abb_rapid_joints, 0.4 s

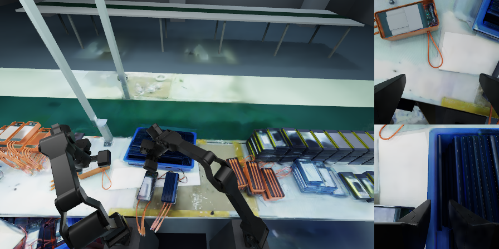R joints 50 135 120 -44 -20 -28, 321 211 93, 4 59 -81, 100 -9 -2, 20. L joints 37 77 78 -80 5 22, 210 407 198, 22 5 -98, 25 -97 1, 85. Camera -102 30 815, 68 -2 -73, 1 -100 3
T_ROB_R: MoveAbsJ [50.4,135.2,120.1,-44.3,-20.0,-28.5], vmax, fine, tool0;
T_ROB_R: g_MoveTo 19.9;
T_ROB_L: MoveAbsJ [36.8,76.6,77.8,-79.6,5.4,21.7], vmax, fine, tool0;
T_ROB_L: g_MoveTo 84.9;

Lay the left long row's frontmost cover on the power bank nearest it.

T_ROB_R: MoveAbsJ [50.3,135.4,118.3,-42.2,-20.0,-28.3], vmax, fine, tool0;
T_ROB_R: g_MoveTo 19.7;
T_ROB_L: MoveAbsJ [36.8,76.6,77.7,-79.6,5.4,21.7], vmax, fine, tool0;
T_ROB_L: g_MoveTo 85.6;
